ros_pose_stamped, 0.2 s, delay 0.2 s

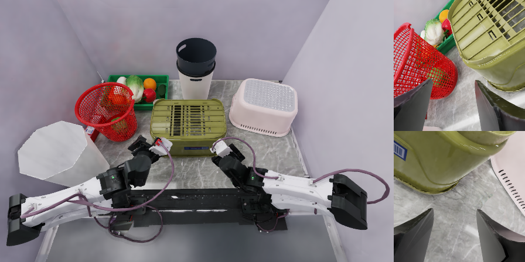R 211 -153 105, 88 18 -43, 40 -76 50, 60. L 217 188 217, 97 -12 -19, -22 -73 -64, 59. Camera -124 7 864, 51 -3 -86, -2 -100 2
right_pose: {position: {x: 0.2112, y: -0.1526, z: 0.1048}, orientation: {x: 0.780, y: 0.328, z: 0.523, w: 0.104}}
right_gripper: {position: 0.0599}
left_pose: {position: {x: 0.2166, y: 0.1876, z: 0.2170}, orientation: {x: -0.704, y: 0.315, z: -0.609, w: 0.185}}
left_gripper: {position: 0.0592}

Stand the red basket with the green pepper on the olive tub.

right_pose: {position: {x: 0.2073, y: -0.1538, z: 0.1203}, orientation: {x: 0.827, y: 0.284, z: 0.485, w: 0.012}}
right_gripper: {position: 0.0601}
left_pose: {position: {x: 0.2420, y: 0.2038, z: 0.2613}, orientation: {x: -0.739, y: 0.276, z: -0.603, w: 0.117}}
left_gripper: {position: 0.0546}
